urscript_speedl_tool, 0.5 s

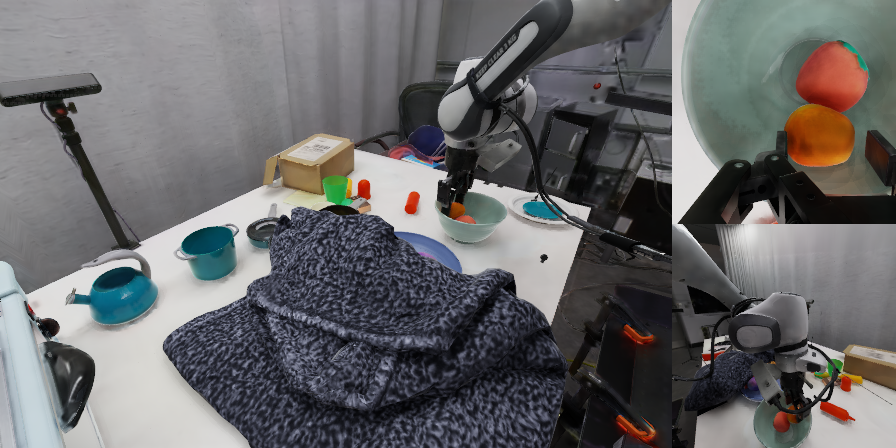R 283 428 731, 0 100 0, -73 0 -69, 60. Camera 500, -2 54 84, 100 4 0

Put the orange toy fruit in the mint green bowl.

speedl(in_tool([0.022, 0.057, -0.112, -0.26, 0.10, 0.36]), a=5)
rq_move(8)
